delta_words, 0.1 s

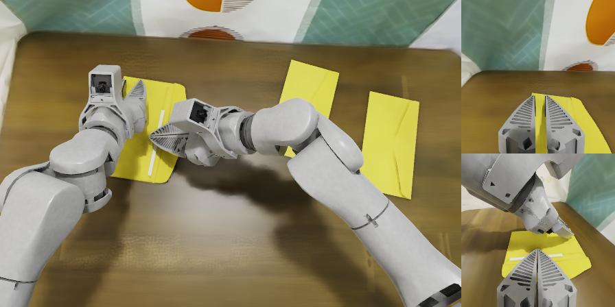R -116 737 246, -72 67 18, 24 0 97, 0. L -175 740 361, 1 69 73, 100 0 -1, 25. Base. Camera 762, 4 96 28, 100 -4 0

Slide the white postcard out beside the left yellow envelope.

R down 4 tipaway 0 L down 5 near 3 tipnear 1 open 1 B500500500
